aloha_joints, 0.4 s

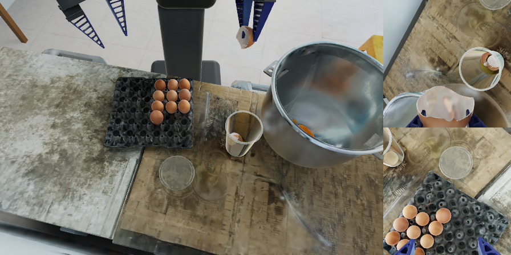R joints -90 -77 40 -108 -102 87 -62, 414 -144 401, 40 36 -84, 55 -83 -9, 53. L joints -107 70 -54 -118 86 97 81, 420 135 414, 57 -5 -82, -76 -39 -51, 36. Camera 820 17 783, -46 0 -89, 0 100 0
[-1.861, 1.221, -0.939, -2.051, 1.495, 1.687, 1.413, 0.35, -1.576, -1.338, 0.698, -1.891, -1.779, 1.510, -1.081, 0.51]

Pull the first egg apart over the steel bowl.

[-1.609, 1.015, -1.030, -1.719, 1.330, 1.557, 1.546, 0.28, -1.576, -1.338, 0.698, -1.891, -1.779, 1.510, -1.081, 0.52]
